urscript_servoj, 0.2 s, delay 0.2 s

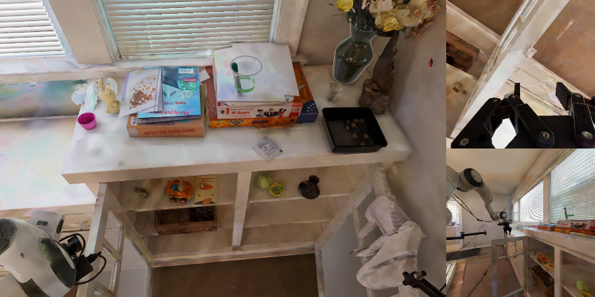R joints 45 23 -16 -113 5 148 7, 579 330 327, 19 8 -98, -36 93 0, 56. Camera 229 1 1135, 56 -21 -80, -33 -94 1
servoj([0.7932, 0.4071, -0.2825, -1.9773, 0.0866, 2.5908, 0.1219])
rq_move(94)

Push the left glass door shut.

servoj([0.7580, 0.5034, -0.2510, -2.0209, 0.1276, 2.7496, 0.0845])
rq_move(255)
